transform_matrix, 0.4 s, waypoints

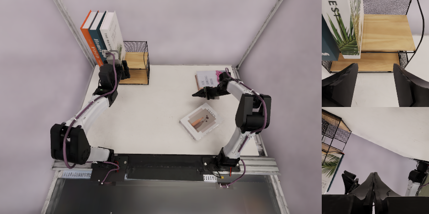R 383 -177 114, 20 73 -65, -91 -11 -41, 0. L 458 249 264, 99 -3 -15, -2 -100 4, 58. Camera -122 16 845, 50 2 -87, 2 -100 -1
right matrix: 0.371 -0.907 0.199 0.383 -0.671 -0.114 0.733 -0.177 -0.642 -0.406 -0.651 0.114; gripper: 0.000
left matrix: 0.149 -0.020 0.989 0.458 0.037 -0.999 -0.026 0.249 0.988 0.040 -0.148 0.264; gripper: 0.058

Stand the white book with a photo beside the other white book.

right matrix: 0.190 -0.971 0.143 0.377 -0.757 -0.053 0.651 -0.217 -0.625 -0.232 -0.745 0.104
left matrix: 0.225 -0.052 0.973 0.396 0.208 -0.973 -0.100 0.194 0.952 0.225 -0.208 0.236; gripper: 0.041
